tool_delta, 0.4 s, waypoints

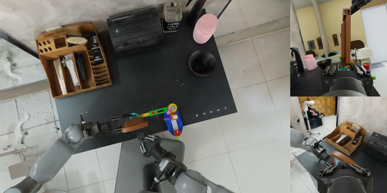R -31 852 -43, -59 62 52, 58 -11 80, 3. L -48 1007 10, 97 0 26, 25 21 -95, 37. Camera 1150, 1 99 12, 100 -1 0

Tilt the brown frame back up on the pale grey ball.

R500500500500500500501 L500501500500500500466
